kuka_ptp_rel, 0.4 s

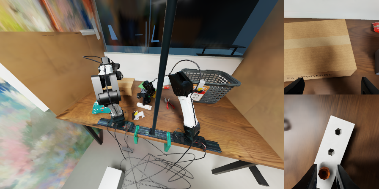R joints 48 121 85 -40 -18 -49, 258 118 47, -7 37 -93, 98 18 0, 25. L joints 32 68 62 -34 26 19, 329 374 278, 81 1 -58, 2 -100 0, 69. Camera -296 9 621, 76 17 -63, 22 -98 0

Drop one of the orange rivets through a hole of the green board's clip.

R: PTP_REL {A1 -0.28, A2 -2.13, A3 -3.14, A4 1.05, A5 -0.03, A6 -0.25}
R: GRIP(23.9)
L: GRIP(69.8)
